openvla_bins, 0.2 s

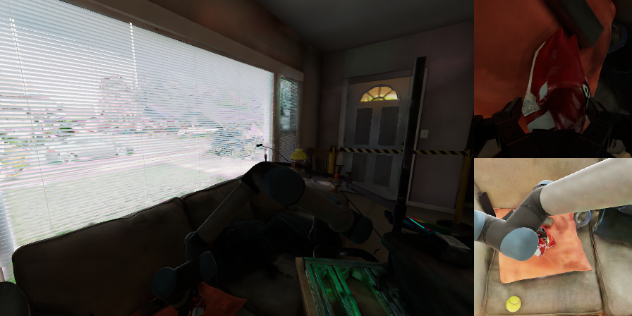R -178 592 762, 15 76 64, 23 -65 72, 79. Camera 905, -1 -99 -17

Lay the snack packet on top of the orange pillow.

116 133 121 129 130 129 235
